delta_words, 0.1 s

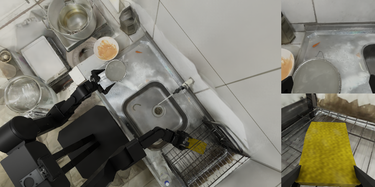R 306 1104 -207, 87 37 -34, -37 1 -93, 66. L -191 973 194, 74 37 57, 60 2 -80, 100. Camera 1287, 0 99 10, 100 0 0

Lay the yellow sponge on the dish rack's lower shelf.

R down 2 near 3 tipaway 0 close 5 L right 1 down 1 near 2
